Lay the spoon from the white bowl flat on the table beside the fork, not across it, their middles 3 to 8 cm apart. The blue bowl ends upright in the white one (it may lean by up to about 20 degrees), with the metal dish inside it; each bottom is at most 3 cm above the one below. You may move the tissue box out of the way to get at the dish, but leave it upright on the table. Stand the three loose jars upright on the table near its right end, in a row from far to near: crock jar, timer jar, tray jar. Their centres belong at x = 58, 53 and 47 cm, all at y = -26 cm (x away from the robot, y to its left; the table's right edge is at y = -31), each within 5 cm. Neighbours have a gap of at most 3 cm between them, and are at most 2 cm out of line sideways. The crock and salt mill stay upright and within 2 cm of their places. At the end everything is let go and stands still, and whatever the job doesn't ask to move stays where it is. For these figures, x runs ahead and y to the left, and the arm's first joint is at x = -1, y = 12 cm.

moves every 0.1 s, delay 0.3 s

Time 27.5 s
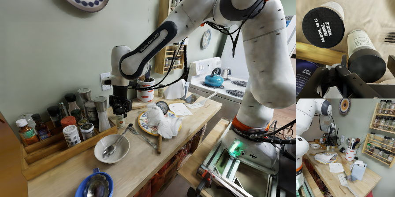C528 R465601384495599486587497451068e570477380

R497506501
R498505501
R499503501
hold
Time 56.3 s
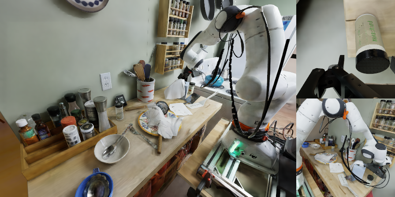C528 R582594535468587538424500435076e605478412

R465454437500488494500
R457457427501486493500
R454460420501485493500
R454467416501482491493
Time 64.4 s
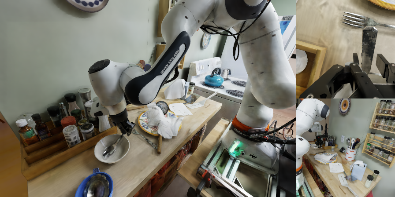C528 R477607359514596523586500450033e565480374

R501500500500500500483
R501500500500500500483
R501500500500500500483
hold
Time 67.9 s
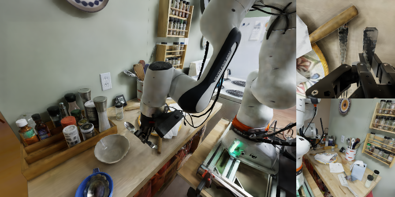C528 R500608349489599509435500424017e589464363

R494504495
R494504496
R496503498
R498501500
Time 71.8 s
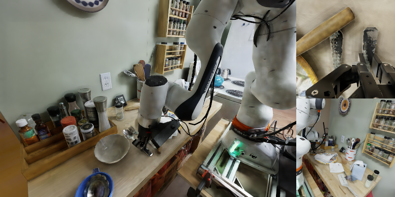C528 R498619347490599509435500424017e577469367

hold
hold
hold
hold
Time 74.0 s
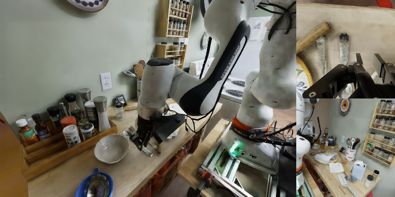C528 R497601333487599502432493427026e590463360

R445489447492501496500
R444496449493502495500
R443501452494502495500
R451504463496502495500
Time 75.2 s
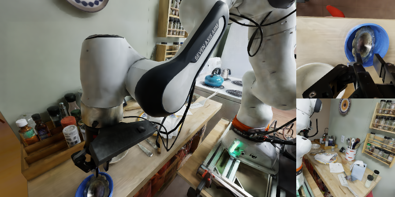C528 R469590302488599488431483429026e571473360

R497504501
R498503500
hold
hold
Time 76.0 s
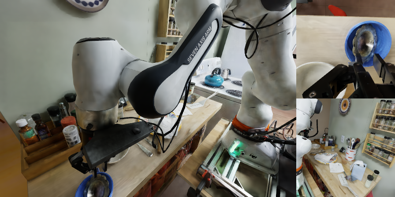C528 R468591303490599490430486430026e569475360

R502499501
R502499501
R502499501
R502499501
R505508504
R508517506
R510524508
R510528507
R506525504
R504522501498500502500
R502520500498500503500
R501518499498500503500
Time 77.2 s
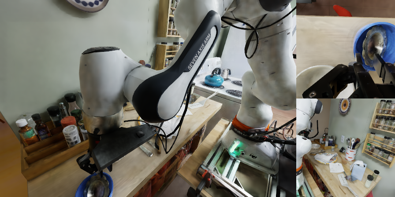C528 R472598306492599492430489429026e568475360

R501518499498500502500
R500518498
R500518498
R500519498498500502500
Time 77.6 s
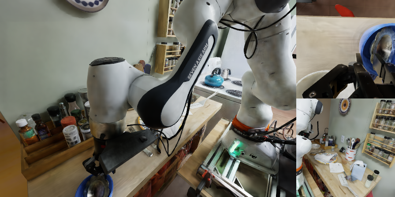C528 R473602307492599492430488429026e567476360

R500520498498500502500
R500520497498500502500
R500516497498500502500
R499511496498500502500
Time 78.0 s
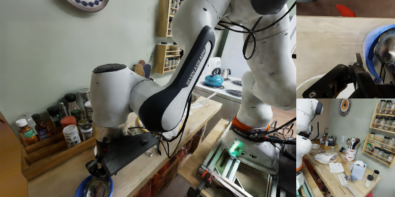C528 R473606308492599492430489429026e566477361

R499509496498500502500
R499508496498500502500
R499508496498500502500
R499507496498500502500
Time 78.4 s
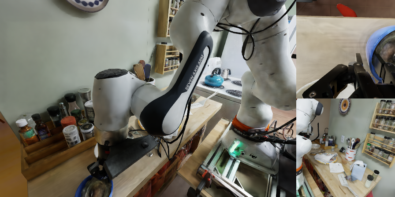C528 R474608308492599492430489429026e565478361

R500506496
R500505497
R501504498
R501504498
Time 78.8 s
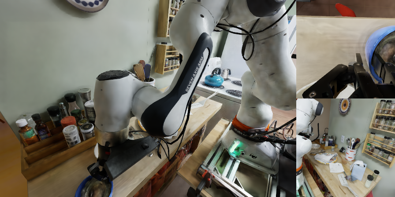C528 R473609308490599491430487429026e565478361

R501503499
R501503499
R502503499
R502503499
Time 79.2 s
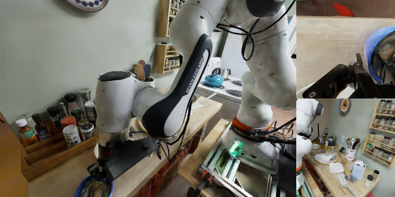C528 R473609307489599490430486430026e564479361

R502502499
R502502499
R502502499
R502502499
R502502499
R502502499
R501502499
R501502500
R501502500
R501502500
R502501500
hold
R498495502
R496493503
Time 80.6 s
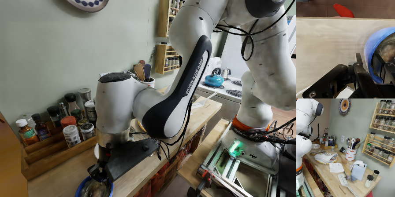C528 R474611307490599490431486429026e564479361

R497493503
R497493503500500501474
R497493503500500501474
R497494503500500501476
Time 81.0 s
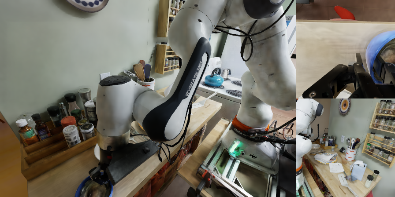C528 R474611306491599490431486429026e563479360

R499495502500500500486
R500496502500500500493
R501497501500500500494
R501497500500500500494
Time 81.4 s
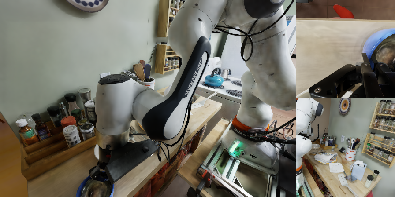C528 R473611307490599490430486430007e564479360

R502498500
R502499500
R503500500
R503500500
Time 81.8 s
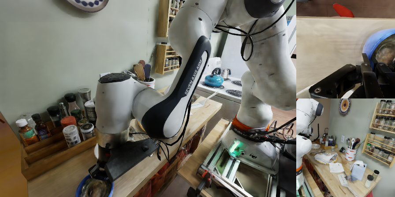C528 R473610307489599490430485430007e564479361

R503500499
R503500499
R502500500
R502500499
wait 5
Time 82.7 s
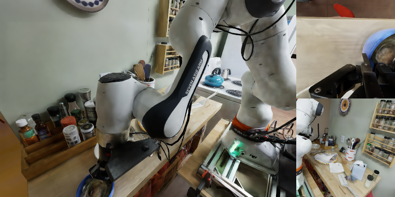C528 R473610307490599490430486430006e564479361

hold
R499490501
R499479501
R493467502
R488458503
R483457512
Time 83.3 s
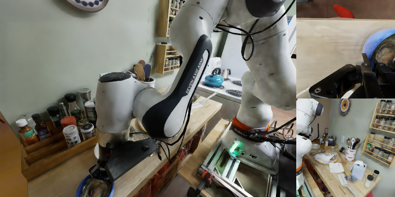C528 R473608307490599490430486430006e565478361

R480460520
R484468538
R488474553
R497484565
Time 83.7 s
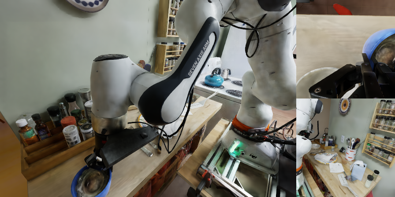C528 R471596310490599490430486430006e570474362

R506491571
R516499569
R521503565
R519504550
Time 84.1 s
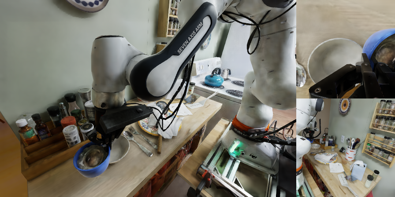C528 R468590327490599490430486430006e575471365

R515503538
R506501521500499503494
R500499509500499504494
R495498502500499504494
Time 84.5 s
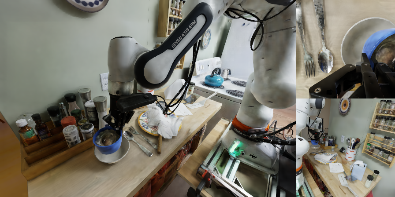C528 R475592346493599490429488430006e581468368

R493498500500499504494
R493498500500499504494
R492498500500499504494
R494499500500499503494
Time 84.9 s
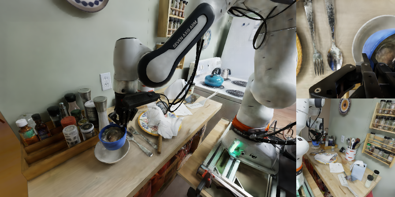C528 R477592348493599490430488430006e583467368

R496499500
R498500500
hold
hold
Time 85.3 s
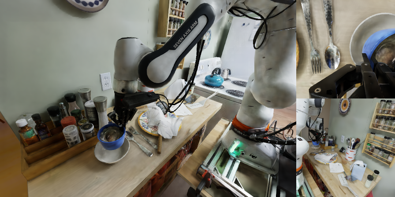C528 R475591348490599490431486429006e583467368

hold
R501508501
R502515501
R502520501
R500523502
R498524501
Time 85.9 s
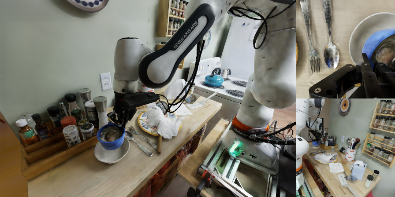C528 R476592348490599490431486429006e583467368

R496525501
R495525500
R495525499
R495519499
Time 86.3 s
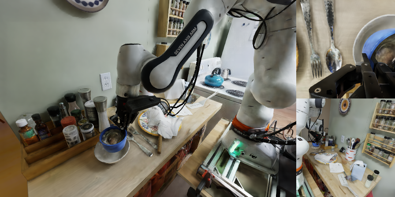C528 R477597348490599489431485429006e581468369

R495514499
R495509499
R495507500
R495506500
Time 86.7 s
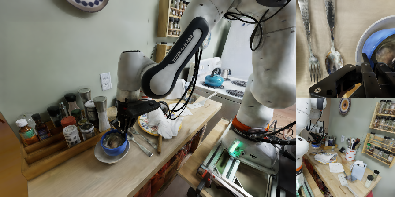C528 R477601348490599489432485428006e578469370

R495506499
R495504499
R495502499
R495500500
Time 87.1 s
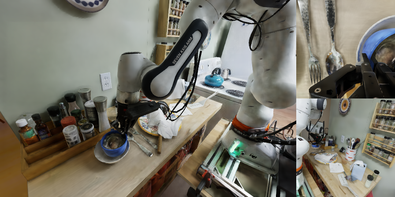C528 R477602348490599490431486429006e578470370

R497499500
hold
hold
R502500500
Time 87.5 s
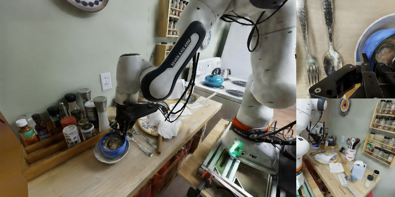C528 R476603348490599490431486429006e576470371

R502500500
R502500500
R502500501
R502500501
R502500501
R502500501
R502500501500501499514
R502500501500501499513
R502499500500501500513
R502499500500500500505
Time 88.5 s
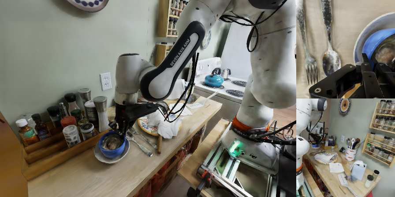C528 R475603348490599490431485429006e576471371

hold
hold
hold
hold
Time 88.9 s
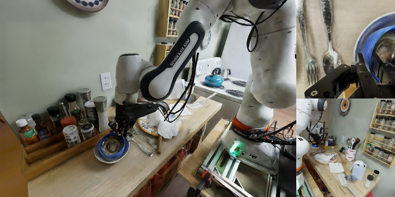C528 R475603348490599490430486430020e576471371

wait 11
R501493501
R501485501
R503473506
R504463510
R505460526501500499521
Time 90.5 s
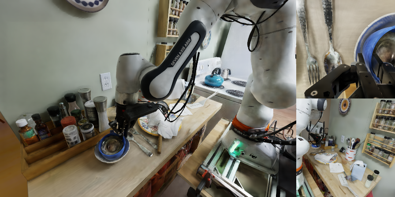C528 R476602348490599490430486430020e578469370

R506461540501500499521
R504465558501500499540
R502468570501500498536
R496475579502501497529
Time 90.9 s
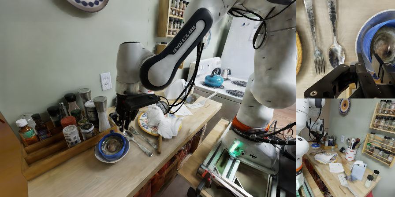C528 R477591354491599491429487431030e584466368

R490480582502501497520
R479489581502502497511
R470497581503501496500
R456505571503501495500
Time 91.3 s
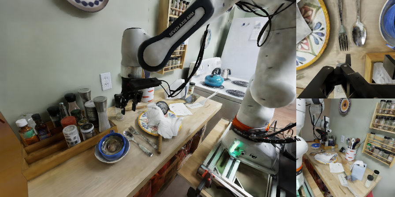C528 R479582376493600494427491432066e589464370

R444511561503502495500
R442514544502502495500
R445515531502502496500
R458514518501502497500
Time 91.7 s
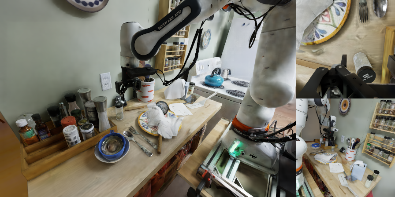C528 R474578395495600498425495434068e586466375

R470513511501502498500
R480511508
R486509508
R489509508
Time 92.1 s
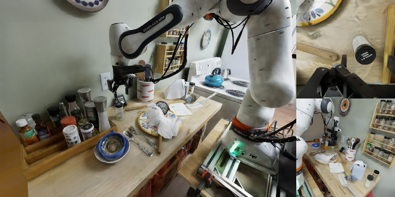C528 R463580403498600498425498434068e576473382

R490509509
R491509507
R493507505
R496504502
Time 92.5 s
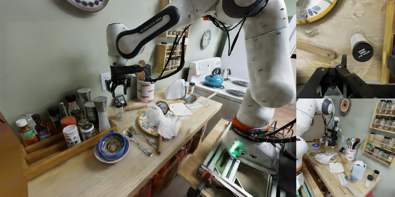C528 R461580403499600499424499435068e573476383

hold
R500498500
R502497500
R502498500
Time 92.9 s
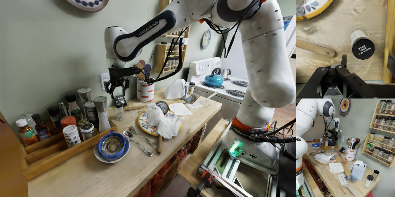C528 R459583405500600500424499436068e571478384

R503499499
R503499499
R503499499
R503499499
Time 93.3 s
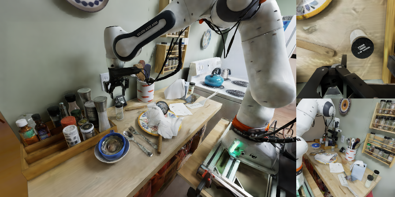C528 R458583405499600500424499436068e571478384

R503499499
R503499499
R503508499
R503517499
R503525499
R500531500
R496532500
R494532500
R492530501
R492528501
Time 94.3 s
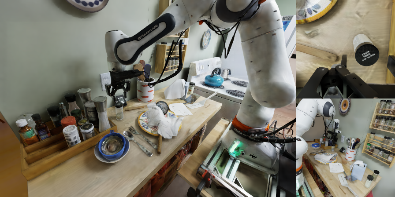C528 R461587404502600500424501435068e570478384

R492527501
R492527501
R492526501
R492526501
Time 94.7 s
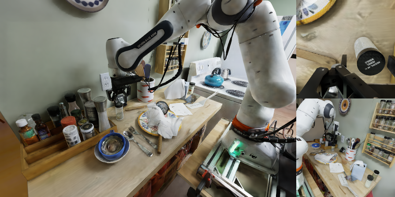C528 R461595404502600500424501435068e568480385

R492520500
R492514500
R492509500
R492506501
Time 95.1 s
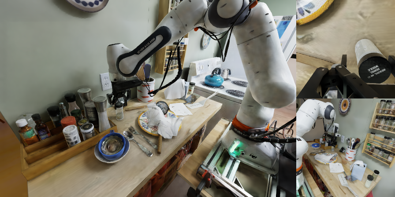C528 R461601404502600500424501435068e566482386

R492506501
R494506501
R496505500
R498503500
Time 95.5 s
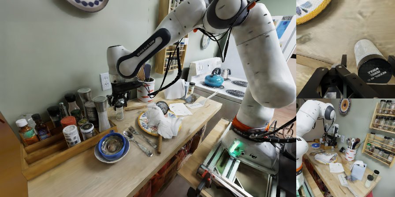C528 R461602404501600500424501435068e566483386

hold
hold
hold
hold
